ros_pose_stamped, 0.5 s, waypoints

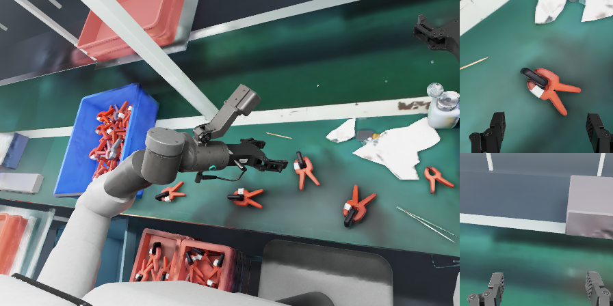R 569 -306 253, 95 18 -27, 18 -98 -1, 72. L 365 10 149, 33 -41 -85, -63 -77 13, 72. Camera 154 -202 710, 31 47 -83, 16 -88 -44
right_pose: {position: {x: 0.5685, y: -0.3057, z: 0.2532}, orientation: {x: -0.793, y: -0.069, z: -0.603, w: 0.058}}
right_gripper: {position: 0.0724}
left_pose: {position: {x: 0.3649, y: 0.0102, z: 0.1492}, orientation: {x: 0.912, y: -0.307, z: 0.229, w: 0.146}}
left_gripper: {position: 0.0724}

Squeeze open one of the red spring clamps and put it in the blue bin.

right_pose: {position: {x: 0.5685, y: -0.3062, z: 0.2533}, orientation: {x: -0.793, y: -0.070, z: -0.603, w: 0.057}}
left_pose: {position: {x: 0.2921, y: -0.1083, z: 0.0954}, orientation: {x: 0.919, y: -0.313, z: 0.221, w: 0.092}}
